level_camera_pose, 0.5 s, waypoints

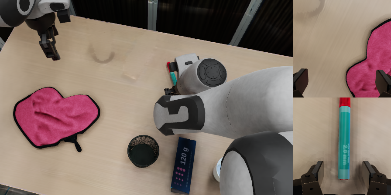R 116 797 394, -10 94 32, 96 1 27, 49. L -270 607 452, 0 100 -1, 21 -1 -98, 85. Camera 822, 0 91 42, 100 0 0
R529699349490594532596501527049 L432652363500600499521499402085

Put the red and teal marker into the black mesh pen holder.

R529701351491594533597501526005
